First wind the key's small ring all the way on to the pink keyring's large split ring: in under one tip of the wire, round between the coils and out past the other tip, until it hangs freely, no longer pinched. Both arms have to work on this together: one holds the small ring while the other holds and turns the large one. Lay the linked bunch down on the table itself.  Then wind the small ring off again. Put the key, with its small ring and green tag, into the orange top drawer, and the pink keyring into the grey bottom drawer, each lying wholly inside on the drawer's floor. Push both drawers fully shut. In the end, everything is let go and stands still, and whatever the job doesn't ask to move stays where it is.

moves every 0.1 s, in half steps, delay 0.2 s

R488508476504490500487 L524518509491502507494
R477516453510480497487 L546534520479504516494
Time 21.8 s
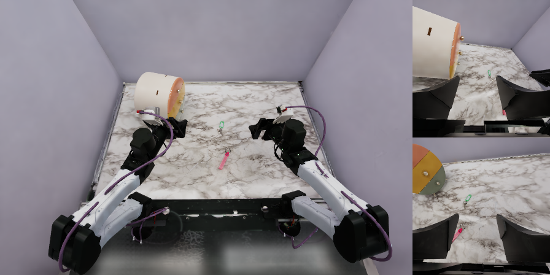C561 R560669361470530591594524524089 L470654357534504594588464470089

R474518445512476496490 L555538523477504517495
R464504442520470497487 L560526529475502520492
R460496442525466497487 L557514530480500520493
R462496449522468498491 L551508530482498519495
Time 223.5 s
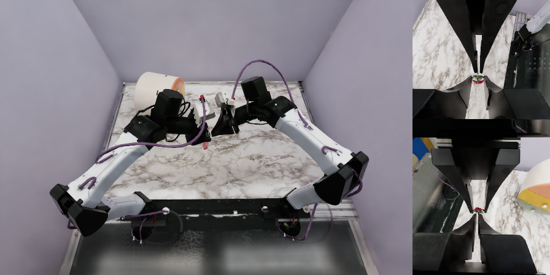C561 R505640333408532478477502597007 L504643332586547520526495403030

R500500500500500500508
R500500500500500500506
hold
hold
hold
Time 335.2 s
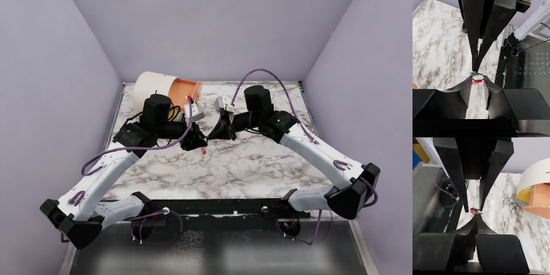C561 R502639329405528488488501599002 L500640325590539518526482405029

R498498495 L495510509501494503490
R498498495 L495510509500494504490
R500498496 L495508509500496504490
R499498497 L495508509500496504490
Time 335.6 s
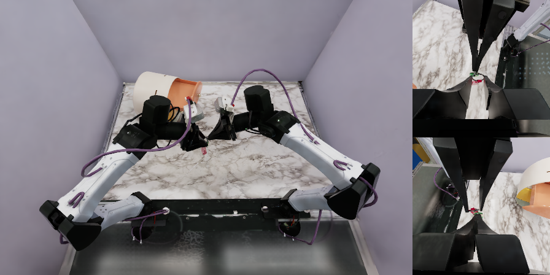C561 R503639328405528488488501599002 L500640325591538518526482405029

R499498497 L495508507500496504490
R499498497 L495508507500496504490
L495508507
R499498497 L498506506
R499498497 L498504506
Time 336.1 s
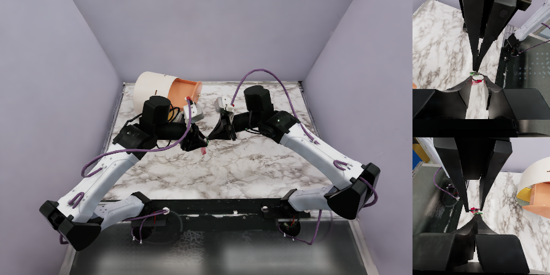C561 R503639328405529488488502599002 L500641326590538519527482405029

R499496497 L499502504
R499498497 L500502504
R499498497 L500502504
R499498497 L500502504
R499498497
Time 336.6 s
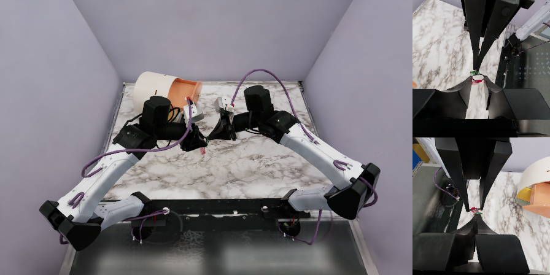C561 R503639329405529489489502599002 L500641326590539520528483406029

hold
R499498497
hold
L502500501484494496490
L501502503471488493490
L500502504457484490490
L501500503449482487490
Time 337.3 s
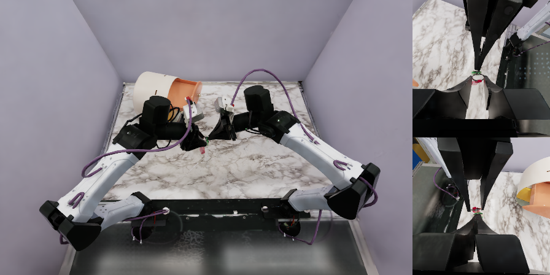C561 R503639328405528488488502599002 L499641326590539521529482406029

L506498496446482484490
L507494492444482483490
R498496499 L507492492444482483490
L507494492442482482490
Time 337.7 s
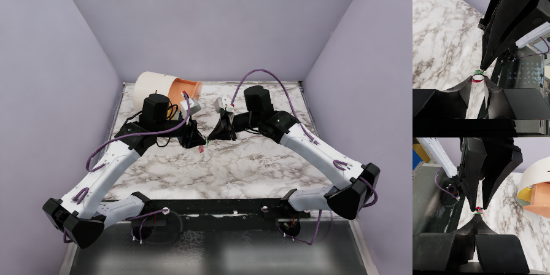C561 R503640328405528488488502599002 L498642328589540522538463415029

L507492492442482482490
L508492490443484481490
L508494490451488477490
L508496490459490474490
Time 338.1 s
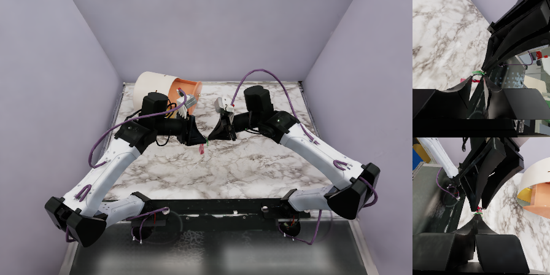C561 R503639328405528488488502599002 L498642329588541523544442431029

L509500488465494469490
L509496488470494467490
R497494501 L509494488483498459490
R497494501 L510492491495502451490
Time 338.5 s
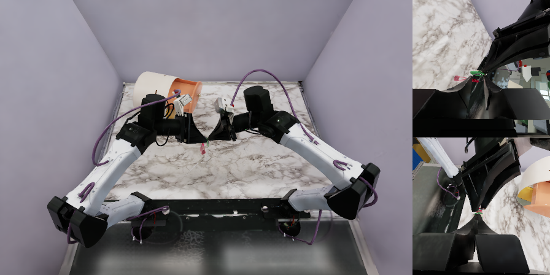C561 R503640328405529488488503599002 L498643329591536522542426447029

R497494501 L512492492504504446490
R499492502 L511486493509504443490
R499490502 L510480495508504456490
R499490502502498505499 L508478495506504472490
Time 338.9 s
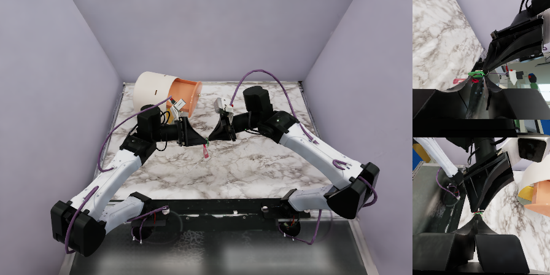C561 R503641328405530488488503599002 L499645329596517523527417451029

R498490499502498505499 L507478494504504484490
R498490499 L507480494502504490490
R499496497 L507486492501506492490
R500498496 L506492489498506495490
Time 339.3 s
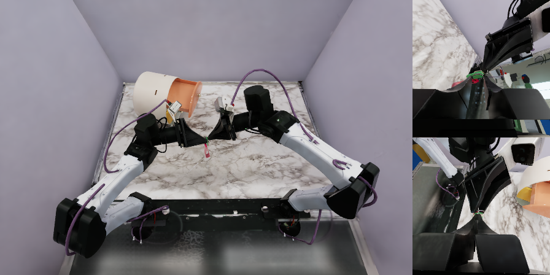C561 R503640329405528488488502599002 L499644329597504525517416448029

R500500496 L505496493500504496490
R500502496 L505496493
R501504496 L504498495
R501504498 L504498495
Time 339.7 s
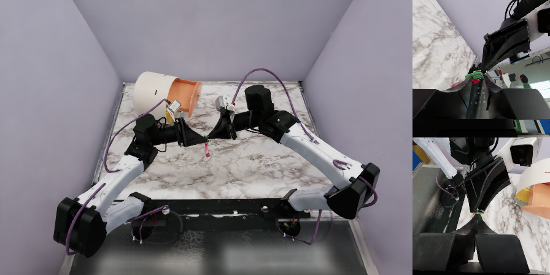C561 R503639329404527488488501599002 L499643329597502524514415448029

R501504498 L504500495
R499504497 L503500497
R501506498 L501500496
R501506498
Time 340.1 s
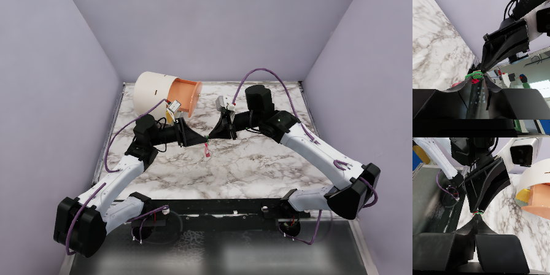C561 R503639329404527488488501599002 L499643329597501524513416448029

R500506500
R498506499 L503500499499502502514
R498504499
R498506499 L502500501499500502510
R500504504 L495498509
R503504508 L486500508506496500506
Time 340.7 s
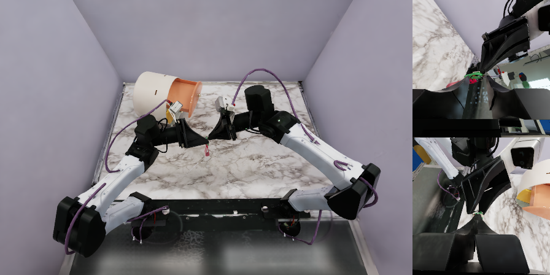C561 R502639328405527487487501599002 L500643328598501522512416448042

R503504508 L483500506513496501508
R502504505 L482500502525498501514
R501504503 L482500497540498502509
R501504503 L486500492550498504506
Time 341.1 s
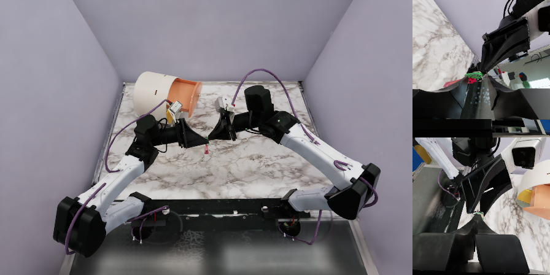C561 R502639328405527487487501599002 L500643328598500522512416447049

R501504503 L490504492556498504500
R501504503 L493506495558496505500
R501504503 L497510497558496505500
L496510499558494505500
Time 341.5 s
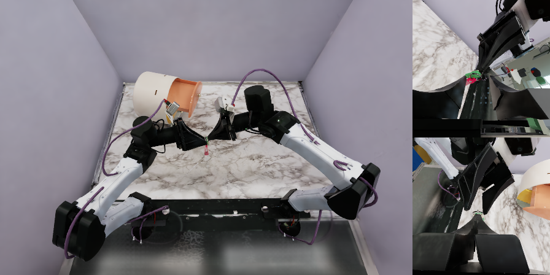C561 R502639328405527487487502599002 L498642328598497522513429431056

L497508497560494506500
L497506497560492506500
L497506501560490506500
L499508502560488506500
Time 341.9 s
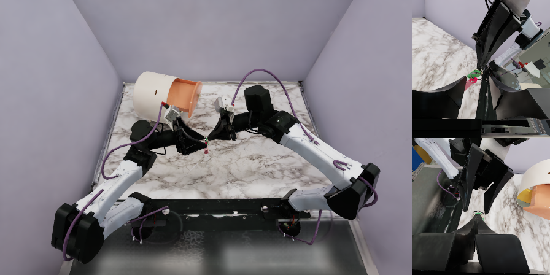C561 R502639328405527487487502599002 L498642327598493520514449415056

L499510504560488506500
L498510506558486505500
L495508507558486505500
L495506507559484503500
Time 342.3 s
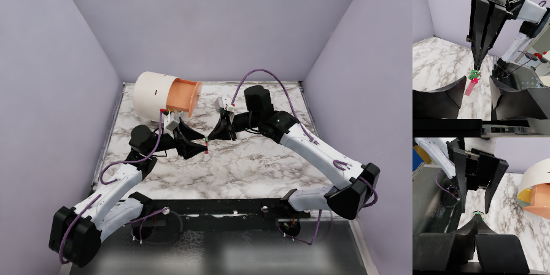C561 R502639328405527487487502599002 L499643326598490519516475405056

L496506505559484503500
L498508506559484503500
L498506506558482505500
L497506507556482504500
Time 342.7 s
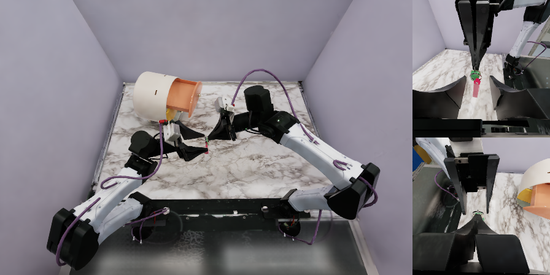C561 R502639328405527487487502599002 L499643325597486519519501402056

L495506509557480502500
L495506509557480502500
L495508509556480504500
L495502509542482503500
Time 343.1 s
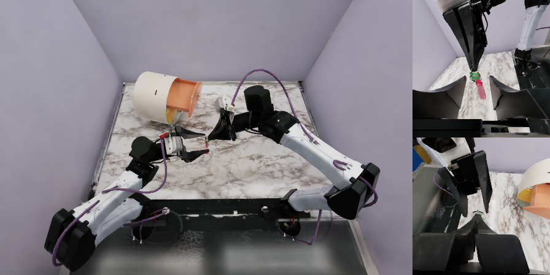C561 R502639328405527487487502599002 L500644324597482519523527407056

L492500510528486500500
L491504512513488499500
L492510510506490500500
L492514510502490501500
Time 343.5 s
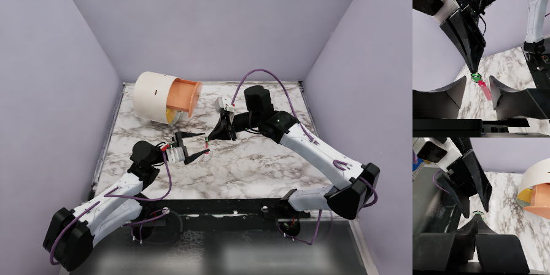C561 R502639328405527487487502599002 L500643324596479518526545415056

L494514511499492502500
L495512507497494501500
L496506505
L497506503
